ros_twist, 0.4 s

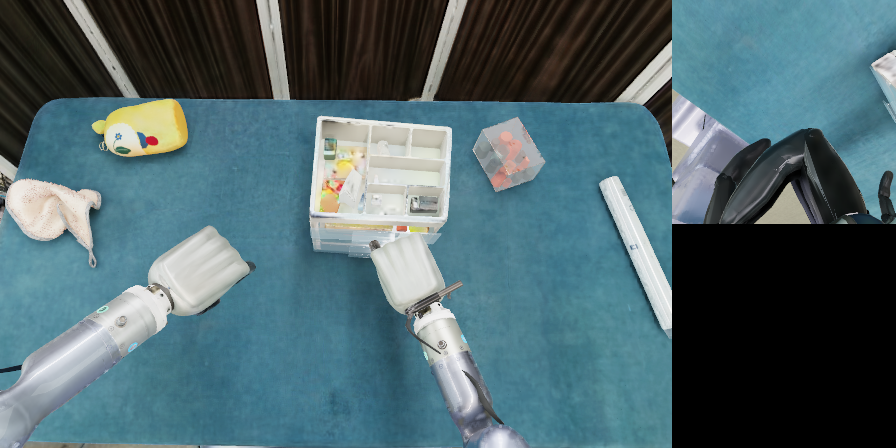R 441 -104 140, 10 35 -93, 86 44 26, 39, tips -26 96 113, -44 129 133, -38 81 81, -50 80 67, -57 81 48. L 386 141 223, -17 -18 -97, 74 -68 -1, 27, tips 14 94 114, 35 119 141, 32 78 86, 43 79 71, 57 78 60. Camera 244 -17 863, 36 0 -93, 2 -100 0

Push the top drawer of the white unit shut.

right_twist: {linear: {x: 0.027, y: -0.001, z: 0.001}, angular: {x: 0.00, y: 0.00, z: 0.00}}
right_gripper: {position: 0.039}
right_thumb: {thumb_x: 0.000, thumb_y: 0.000, thumb_z: 0.000}
right_index: {index_x: 0.000, index_y: 0.000, index_z: 0.000}
right_middle: {middle_x: 0.000, middle_y: 0.000, middle_z: 0.000}
right_ring: {ring_x: 0.000, ring_y: 0.000, ring_z: 0.000}
right_little: {little_x: 0.000, little_y: 0.000, little_z: 0.000}
left_twist: {linear: {x: 0.000, y: 0.000, z: 0.000}, angular: {x: 0.00, y: 0.00, z: 0.00}}
left_gripper: {position: 0.033}
left_thumb: {thumb_x: 0.000, thumb_y: 0.000, thumb_z: 0.000}
left_index: {index_x: 0.000, index_y: 0.000, index_z: 0.000}
left_middle: {middle_x: 0.000, middle_y: 0.000, middle_z: 0.000}
left_ring: {ring_x: 0.000, ring_y: 0.000, ring_z: 0.000}
left_little: {little_x: 0.000, little_y: 0.000, little_z: 0.000}
